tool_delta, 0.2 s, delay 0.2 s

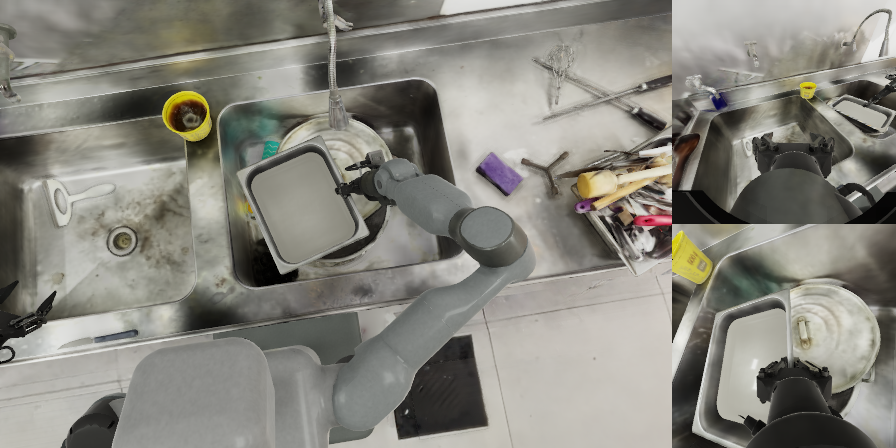R 5 1363 386, -47 87 15, 84 39 37, 13. L -658 1085 86, 20 58 79, 97 0 -25, 89. Camera 1292, 0 98 21, 100 0 0

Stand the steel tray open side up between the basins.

R509421439498509508487
